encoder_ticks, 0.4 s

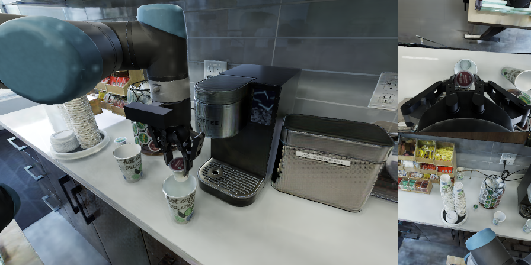R joints -229 -89 97 -98 -90 126, 431 -286 184, 0 0 -100, -9 100 0, 43. Camera 169 -544 457, 71 52 -48, 58 -81 -3
-553,1039,3148,931,1023,3486,43

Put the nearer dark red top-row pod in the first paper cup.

-553,1041,3189,888,1024,3485,20
